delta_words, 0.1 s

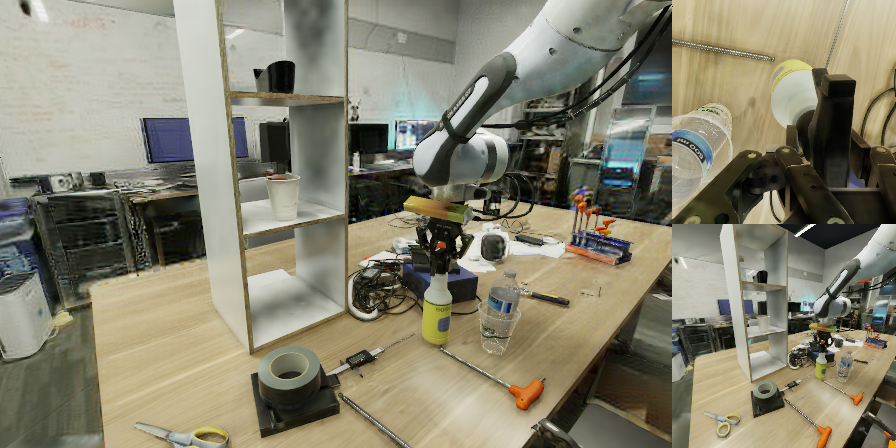R 258 335 747, 0 100 1, -75 -1 66, 33. Camera 551, 0 29 96, 100 1 0

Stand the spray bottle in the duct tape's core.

R left 75 up 45 near 33 tipaway 0 close 33
